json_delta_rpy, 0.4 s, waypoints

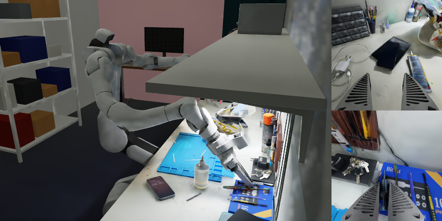R 438 -437 47, 63 -1 -78, -1 -100 1, 23. L 344 458 89, 52 -44 -73, -65 -76 0, 91. Base. Camera 223 -1440 709, -12 93 -34, 99 12 0

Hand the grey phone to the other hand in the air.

{"right": {"position": {"x": -0.1, "y": 2.1, "z": 5.6}, "rotation": {"roll": 0.2, "pitch": -0.1, "yaw": 0.1}, "grip": 0.20}, "base": {"forward": -0.1, "left": 0.0, "turn_left": 0.0}}
